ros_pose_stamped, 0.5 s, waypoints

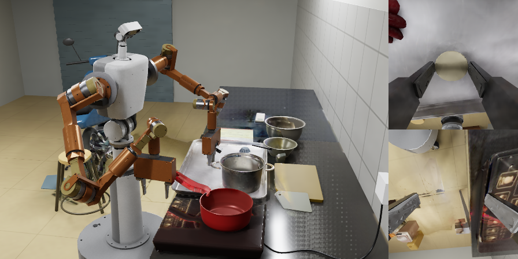R 343 -464 96, 0 -2 -100, 100 2 0, 84. L 424 -6 45, 0 -1 -100, -1 -100 1, 43. Camera 940 -1679 848, -32 88 -34, 94 34 0
right_pose: {position: {x: 0.3434, y: -0.4643, z: 0.0959}, orientation: {x: 0.700, y: 0.714, z: -0.005, w: 0.006}}
right_gripper: {position: 0.0839}
left_pose: {position: {x: 0.4241, y: -0.0059, z: 0.0453}, orientation: {x: 1.000, y: -0.003, z: 0.002, w: 0.003}}
left_gripper: {position: 0.0430}

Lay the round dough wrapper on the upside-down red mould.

left_pose: {position: {x: 0.4246, y: -0.0031, z: 0.0465}, orientation: {x: 1.000, y: -0.004, z: 0.003, w: 0.004}}
left_gripper: {position: 0.0409}
